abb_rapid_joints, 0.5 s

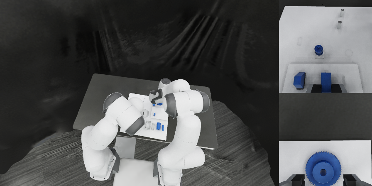R joints 9 24 1 -133 -1 157 61, 512 -164 56, 0 0 -100, -9 -100 0, 49. L joints -67 28 30 -158 -2 203 9, 379 32 44, 42 -5 -91, -9 -100 1, 11. Camera -155 -14 1215, 53 3 -85, 10 -100 2
T_ROB_R: MoveAbsJ [9.0,24.5,0.5,-132.5,-1.0,156.7,60.6], vmax, fine, tool0;
T_ROB_R: g_MoveTo 48.9;
T_ROB_L: MoveAbsJ [-66.6,28.0,29.9,-157.5,-1.7,202.8,9.2], vmax, fine, tool0;
T_ROB_L: g_MoveTo 10.8;

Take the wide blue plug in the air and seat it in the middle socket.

T_ROB_R: MoveAbsJ [9.0,24.5,0.5,-132.5,-1.0,156.6,60.6], vmax, fine, tool0;
T_ROB_R: g_MoveTo 48.6;
T_ROB_L: MoveAbsJ [-65.7,30.3,28.9,-156.0,-1.5,202.4,8.6], vmax, fine, tool0;
T_ROB_L: g_MoveTo 0.0;
